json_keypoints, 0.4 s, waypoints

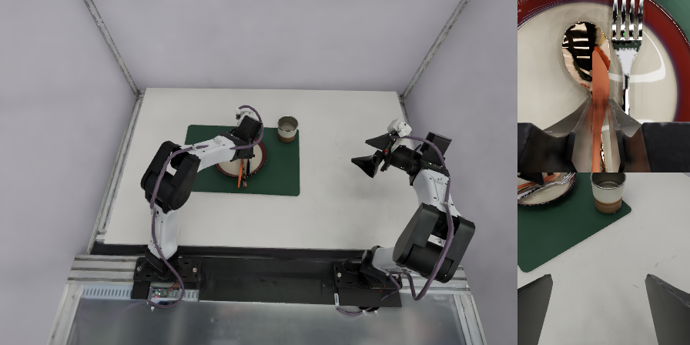R 337 -287 195, 60 78 -19, 79 -61 -2, 86. L 425 93 42, 65 2 -76, 1 -100 -2, 12. Camera -166 15 950, 49 2 -87, 3 -100 -1
{"right": {"points": [265.6, -380.5, 218.4, 295.2, -254.7, 196.4, 378.9, -319.0, 194.5]}, "left": {"points": [347.2, 90.3, 132.9, 425.2, 76.6, 41.3, 425.0, 109.0, 42.0]}}

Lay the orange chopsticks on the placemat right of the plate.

{"right": {"points": [265.3, -380.1, 218.6, 294.4, -253.9, 196.8, 378.9, -318.8, 194.6]}, "left": {"points": [344.9, 92.3, 165.7, 421.3, 84.9, 72.8, 421.2, 105.6, 73.4]}}
